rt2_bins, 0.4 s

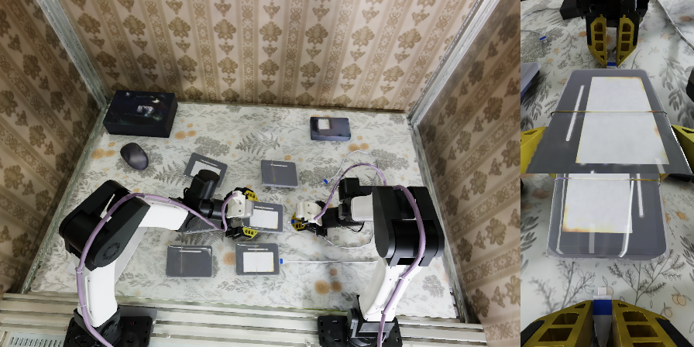R 294 -167 15, 13 83 -54, 98 -3 19, 12. L 297 -45 49, 4 -89 -45, -99 3 -15, 83. Camera -83 -50 884, 53 -1 -85, 0 -100 1

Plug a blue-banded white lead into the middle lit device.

0 128 127 128 127 129 128 255 128 128 128 128 128 128 137
